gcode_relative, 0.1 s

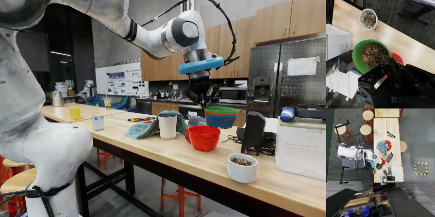R 403 -307 185, 6 -15 -99, -28 95 -16, 5. Camera -186 -469 288, 85 50 -16, 50 -87 -4

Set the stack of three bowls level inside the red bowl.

G91 G1 X9.7 Y11.9 Z12.5 A1.0 B0.2 C0.0 S0.3
